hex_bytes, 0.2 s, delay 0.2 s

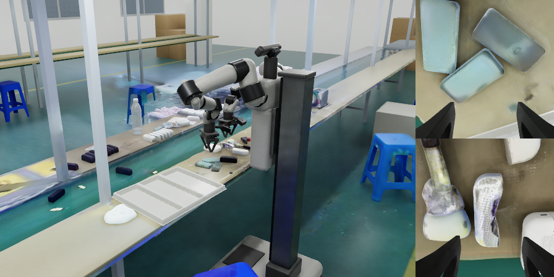R 113 721 2042, 0 100 -2, -63 -1 -78, 49. L 7 705 1791, 0 100 1, 38 1 -92, 50. Camera 807, 0 34 94, 100 0 0

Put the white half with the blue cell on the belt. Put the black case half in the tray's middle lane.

81D80280D7FE8097FB71399D71A8658087EFA4972A
